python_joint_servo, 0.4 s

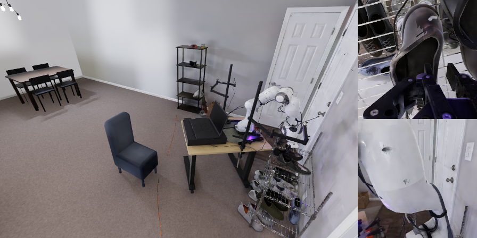R joints -64 39 14 -134 49 180 -50, 280 -394 -50, 18 -3 -98, 78 61 12, 26. Camera -1028 -1585 1211, 9 85 -52, 99 -11 0
arm.servo_j([-1.121, 0.686, 0.236, -2.341, 0.849, 3.141, -0.864])
arm.gripper.move(0.026)

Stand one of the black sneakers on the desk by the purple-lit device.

arm.servo_j([-1.097, 0.766, 0.247, -2.280, 0.854, 3.177, -0.833])
arm.gripper.move(0.039)
